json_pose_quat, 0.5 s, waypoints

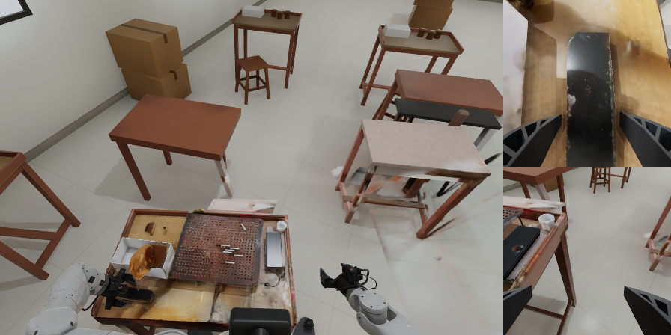R 359 -304 157, 78 23 -58, 26 -96 -3, 89. L 271 527 22, 11 -36 -93, -98 9 -15, 69. Camera -64 22 1205, 68 2 -74, 4 -100 2
{"right": {"position": [0.359, -0.304, 0.157], "rotation": [0.073, -0.881, -0.111, -0.453], "gripper": 0.089}, "left": {"position": [0.271, 0.527, 0.022], "rotation": [0.078, 0.653, -0.733, 0.174], "gripper": 0.069}}

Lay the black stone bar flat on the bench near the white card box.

{"left": {"position": [0.270, 0.527, 0.022], "rotation": [0.081, 0.653, -0.733, 0.171], "gripper": 0.029}}
